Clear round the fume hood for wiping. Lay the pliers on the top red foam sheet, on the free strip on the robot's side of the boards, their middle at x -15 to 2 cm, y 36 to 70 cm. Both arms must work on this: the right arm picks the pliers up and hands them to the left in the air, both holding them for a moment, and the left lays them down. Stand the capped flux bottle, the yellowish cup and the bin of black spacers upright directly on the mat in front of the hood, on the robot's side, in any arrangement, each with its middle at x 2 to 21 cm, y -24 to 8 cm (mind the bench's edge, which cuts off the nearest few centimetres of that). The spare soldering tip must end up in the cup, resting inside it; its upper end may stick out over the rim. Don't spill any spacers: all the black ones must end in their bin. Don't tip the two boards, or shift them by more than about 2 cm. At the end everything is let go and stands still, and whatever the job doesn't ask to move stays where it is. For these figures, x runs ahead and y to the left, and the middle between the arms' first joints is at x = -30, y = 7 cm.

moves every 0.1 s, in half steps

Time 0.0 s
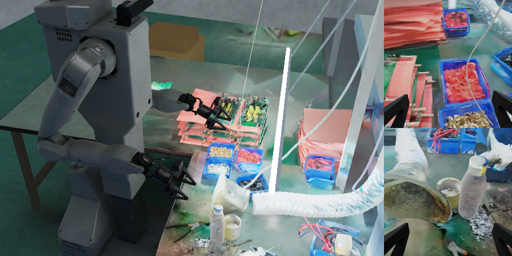C534 R499797571587539469466500406089e351782628 L543793685588536468466499406090e392783734

R493514492500488506500
R485528482498478511500 L497500497
R476540468495470517500 L497500497
R477542466495472517500 L497502497
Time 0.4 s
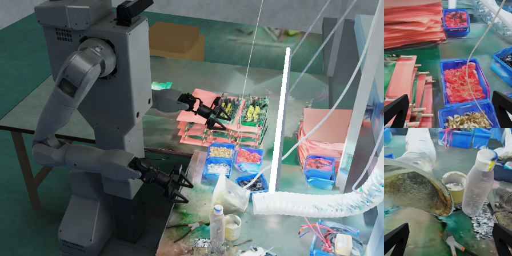C534 R497800569588544483482499402089e348781617 L543793685588536468466499406090e392783734

R477548472496468518500
R477542472495470517500
R476544468496470518500
R474544465496470518500
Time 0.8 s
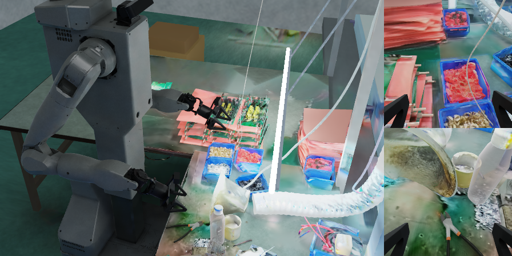C534 R493809567584554502504498400089e344777598 L543793685588536468466499406090e392783734

R474546465496468518500
R476542464495468517500
R476542462495466517500
R482530468496476512500
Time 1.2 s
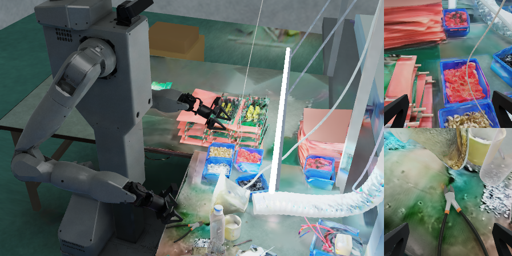C534 R486818562574565520527499404089e342770580 L543793685588536468466499406090e392783734

R485530465494474513500
R491522476497480510500
R489524476497482510500
R492518471496484508500
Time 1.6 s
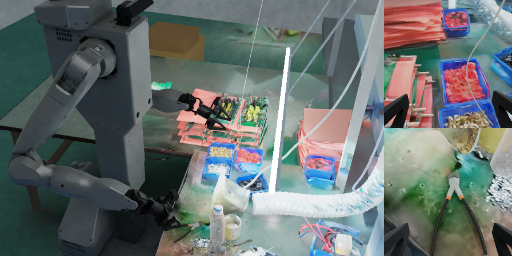C534 R484823560565569530540502408089e344766570 L543793685588536468466499406090e392783734

R496512476495490504500
R502502482
R503500490
R502500495
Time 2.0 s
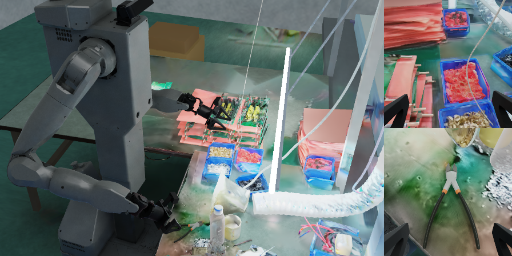C534 R483824558563571531543501410089e345764565 L543793685588536468466499406090e392783734

R502500495
R502500493
R501500496
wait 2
R509516501
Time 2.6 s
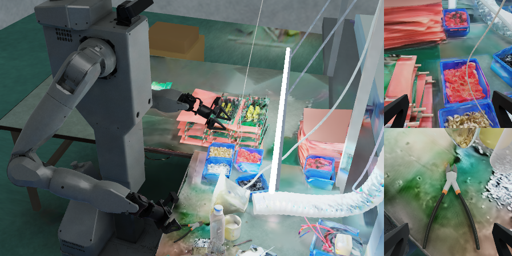C534 R483824557563571531543500410089e346765566 L543793685588536468466499406090e392783734

R518532504
R526546508
R529550509
R523542505
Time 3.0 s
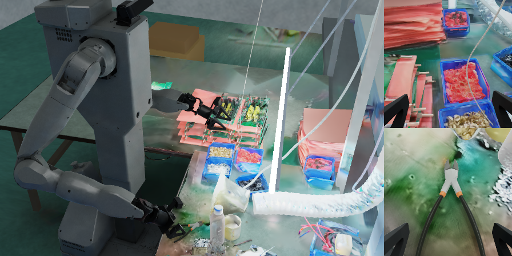C534 R487833559563571531544500410089e350768567 L543793685588536468466499406090e392783734

R515530501
R509524501
R506522500
R504512501500500500460
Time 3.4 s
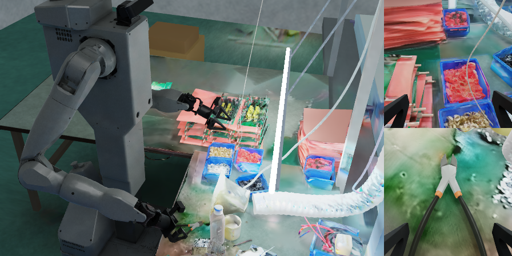C534 R489838559563571531543500410082e353770568 L543793685588536468466499406090e392783734

R503506501501500502460
R502500499500500500460
R500500500500500500477
R498502501500500500477
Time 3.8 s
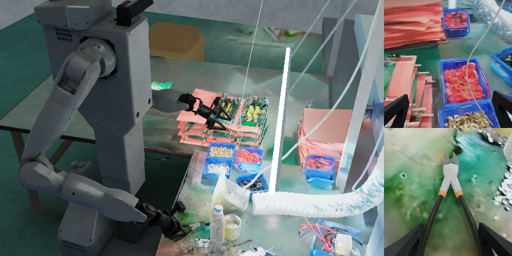C534 R490838559564571531544500410059e353770568 L543793685588536468466499406090e392783734

R498502501501500502477
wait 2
R492482496 L499480496504502499490
R485462495 L497460492506506498490
R486434509499496496490 L493424486512512498491
R485418524498490494490 L490400484518516496500
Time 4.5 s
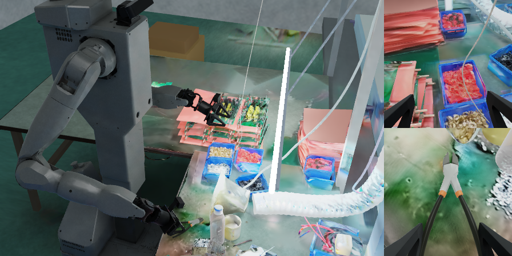C534 R488830560564571531544499410059e350768567 L542785684586538466462504408076e394783738

R493422551495482493490 L487378477523524492492
R501428568493478492490 L482374473527530492494
R510428592491472488490 L475388473527536492490
R515426614491466486490 L472400474527540492493
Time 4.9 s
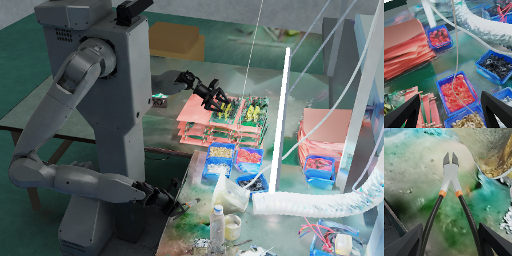C534 R487817575562569537558492419059e347764563 L538763678580541455445519419063e408783753

R523422622489464483490 L461430476530548494490e609462637
R530422619487464481490 L453448475532554495494e616444652
R533424620487464481490 L439478473532566495500e610416671
R536424617487464481490 L426502471535576496500e613392683
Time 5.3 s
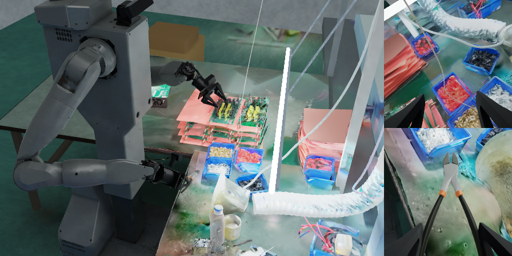C534 R491805601558566547575480437059e352765560 L532758674569546444429529436055e421777770

R538424616489464481490 L411532471536588493500e608370688
R539428609489466483490 L400558470538600493500e612352687
R529446564493480488490 L414556480532584495500e594372653
R530450559493482488490 L404574481535590496500e600364642
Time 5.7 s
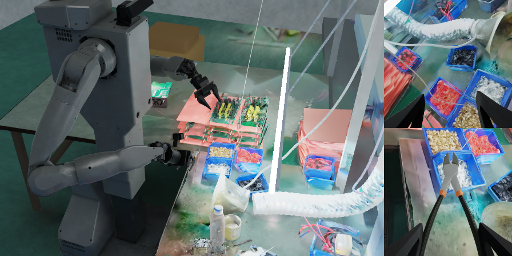C534 R496795619553565554584469455059e364768557 L525759670553549431415538463055e431767787

R524464542494488489490 L422568490531572497500e582388611
R518460574497480491490 L417578489530578495500e591388599
R523458551497486491490 L439560496524558496500e570414570
R529456557496484489490 L447558500522554496500e568428554
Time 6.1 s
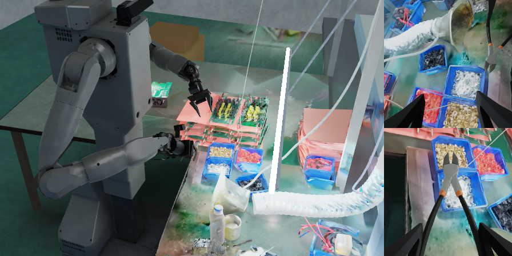C534 R498791630549565557587464466059e373771557 L513769667527558423409541499055e441754799

R532452565495482487490 L455550499519548495500e562442537
R525460563494484489490 L477530502512530493500
R523462545499488492490 L489516500506518494500
R515476518500496494490 L493508498503510497500
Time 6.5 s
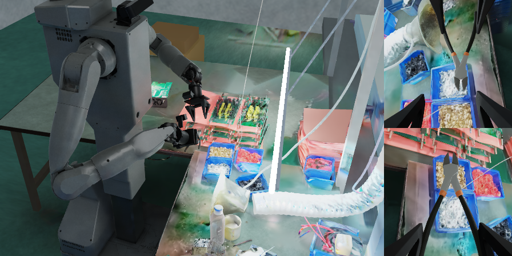C534 R502785641546564561588459476059e382774559 L507775666512563424412543521055e449747804

R508488505 L498504501
R504494499
R501496502
R501496502
R501496502
R501496502
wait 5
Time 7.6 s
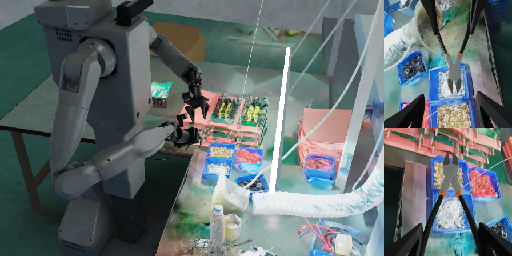C534 R503785641547564560588458476059e383775559 L507776666512564424413543523055e449747803

hold
L500512487
L498524475
L497534463501500502491
L501536455499500503491
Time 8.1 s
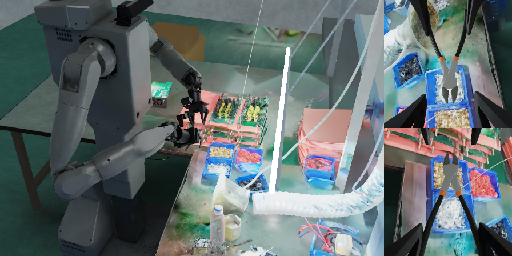C534 R503785641547564560588458476059e383775559 L506780663511565425413543525051e450750801

L509528465498498501495
L512518474
L508508487498498501460
L504502494500498500460
